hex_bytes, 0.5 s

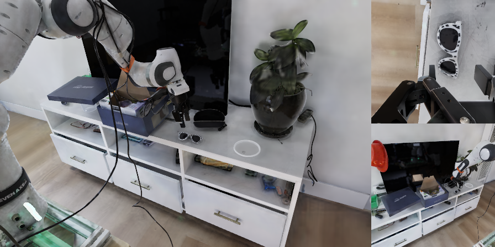R -46 620 967, 16 99 -7, 37 1 93, 55. Camera 722, -4 54 84, 100 7 0

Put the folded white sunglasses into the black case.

801812A347E47FC7B05E3
